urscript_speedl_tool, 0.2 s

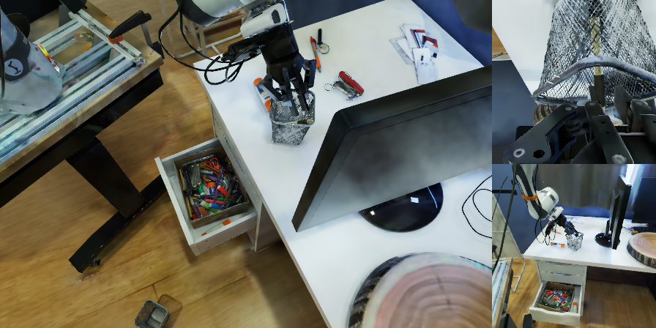R 118 554 428, 36 67 -65, 88 0 48, 23. Camera 666, 0 89 46, 100 0 0

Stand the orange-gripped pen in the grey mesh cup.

speedl(in_tool([-0.037, 0.003, -0.111, 0.02, 0.00, 0.00]), a=5)
rq_move(189)
